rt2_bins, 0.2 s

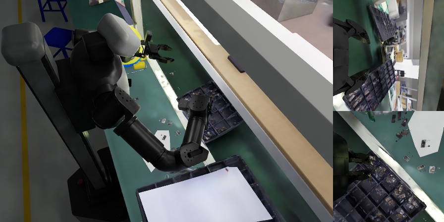R 470 -160 95, 23 4 -97, 63 75 18, 17. L 485 329 226, 92 -28 -26, -29 -96 -2, 92. Camera -16 -780 1175, 23 58 -78, 93 -37 0

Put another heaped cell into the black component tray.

0 162 142 137 133 113 107 248 128 128 128 128 128 128 0
